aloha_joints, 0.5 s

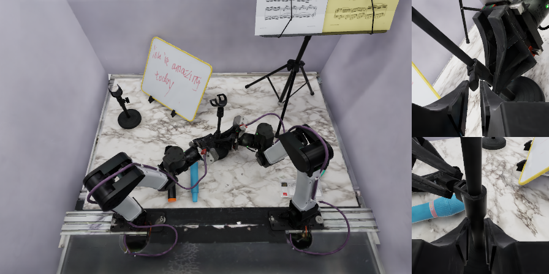R joints 25 112 34 76 -51 -1, 316 -12 95, 25 97 -1, 97 -25 -1, 16. L joints -47 90 20 70 5 38, 287 17 148, 62 -78 2, -61 -50 -62, 14. Camera -165 35 949, 50 0 -87, -1 -100 -1
[-0.815, 1.568, 0.357, 1.228, 0.085, 0.661, 0.16, 0.433, 1.954, 0.597, 1.328, -0.889, -0.026, 0.18]

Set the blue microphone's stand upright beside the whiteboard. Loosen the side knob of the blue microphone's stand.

[-0.633, 1.564, 0.419, 1.147, 0.285, -0.497, 0.00, 0.430, 1.974, 0.579, 1.241, -0.896, -0.027, 0.00]
